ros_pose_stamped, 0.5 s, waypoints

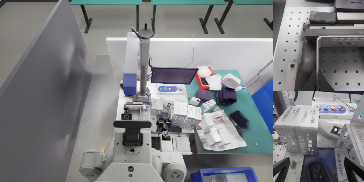R 440 -263 149, 92 -4 -40, -3 -100 2, 89. L 522 93 62, 70 0 -71, 0 -100 0, 3. Camera -88 -35 1431, 55 2 -84, 2 -100 -1
right_pose: {position: {x: 0.4400, y: -0.2628, z: 0.1492}, orientation: {x: 0.835, y: -0.008, z: 0.550, w: 0.019}}
right_gripper: {position: 0.0889}
left_pose: {position: {x: 0.5220, y: 0.0932, z: 0.0619}, orientation: {x: -0.925, y: -0.001, z: -0.379, w: 0.001}}
left_gripper: {position: 0.0034}

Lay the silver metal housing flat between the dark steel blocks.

right_pose: {position: {x: 0.4409, y: -0.2648, z: 0.1512}, orientation: {x: 0.835, y: -0.008, z: 0.550, w: 0.019}}
left_pose: {position: {x: 0.5234, y: 0.0954, z: 0.0563}, orientation: {x: -0.925, y: 0.000, z: -0.379, w: -0.001}}
left_gripper: {position: 0.0000}
